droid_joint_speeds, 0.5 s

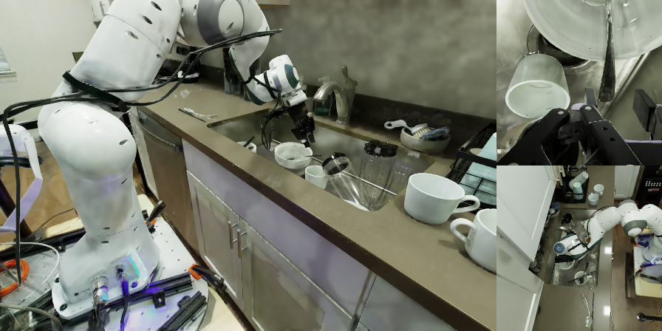R joints 7 41 5 -87 -39 128 116, 729 49 -60, 17 -42 -89, 97 21 8, 41. Camera -19 -494 348, 54 68 -50, 78 -63 -2

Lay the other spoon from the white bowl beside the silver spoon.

[0.00, -0.01, 0.00, 0.00, 0.00, 0.00, 0.00, 0.53]
